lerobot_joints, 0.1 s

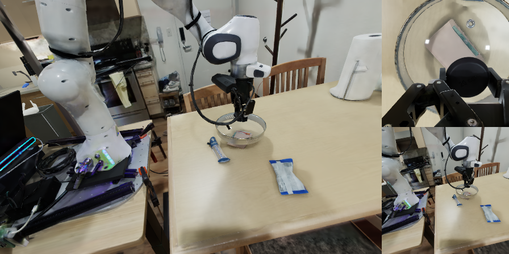R joints 7 20 -10 -125 7 142 -12, 549 -27 119, -5 1 -100, -9 100 2, 55. Camera 304 -589 479, 5 84 -53, 97 -17 -17
{"j1.pos": 6.9, "j2.pos": 20.4, "j3.pos": -9.8, "j4.pos": -124.6, "j5.pos": 6.6, "j6.pos": 142.2, "j7.pos": -12.0, "grip.pos": 62}

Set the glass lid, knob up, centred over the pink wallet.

{"j1.pos": 8.1, "j2.pos": 19.2, "j3.pos": -10.2, "j4.pos": -127.3, "j5.pos": 5.7, "j6.pos": 146.7, "j7.pos": -9.5, "grip.pos": 17}
